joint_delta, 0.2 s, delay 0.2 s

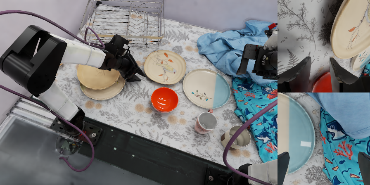R joints 4 93 75 -37 -2 -2, 394 -271 149, 57 7 -82, 13 -99 0, 91. L joints -15 88 37 -4 16 -68, 305 144 41, 48 -40 -78, 58 -53 62, 26. Camera -124 1 697, 46 16 -87, 34 -94 0

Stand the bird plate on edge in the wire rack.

L505504520514509474499
